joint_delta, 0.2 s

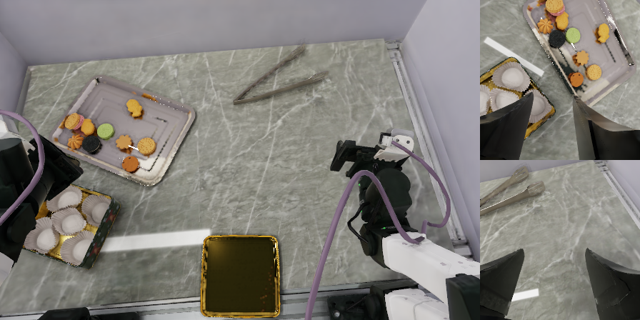R joints 3 77 12 54 13 7, 344 -317 118, 97 -16 -18, -18 -98 -8, 83. L joints 0 63 48 -26 -14 -30, 315 328 185, 73 24 -64, 48 -84 24, 56. Camera 47 -30 790, 39 -1 -92, -7 -100 -2

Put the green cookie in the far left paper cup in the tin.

L546633545578665751499
